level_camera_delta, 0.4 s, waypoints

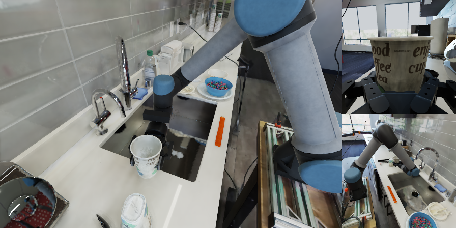R -50 410 295, -16 0 -99, -99 0 16, 68. Camera 532, 3 61 79, 100 -5 0

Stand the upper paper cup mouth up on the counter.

R500566500500500501500
